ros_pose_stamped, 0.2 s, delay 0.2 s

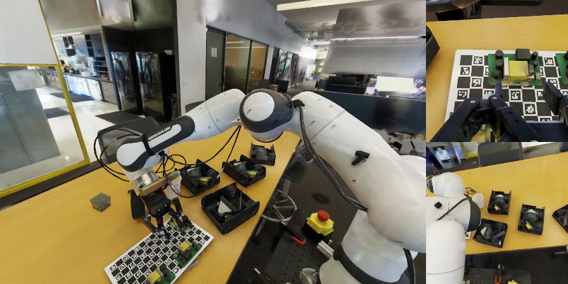R 473 235 70, -76 -4 -65, -5 100 0, 49. Camera 117 462 603, 59 -68 -42, -74 -67 4
pose: {position: {x: 0.4730, y: 0.2347, z: 0.0700}, orientation: {x: 0.022, y: -0.908, z: 0.011, w: 0.418}}
gripper: {position: 0.0488}

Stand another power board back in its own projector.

pose: {position: {x: 0.4579, y: 0.2350, z: 0.0510}, orientation: {x: 0.021, y: -0.908, z: 0.010, w: 0.418}}
gripper: {position: 0.0483}
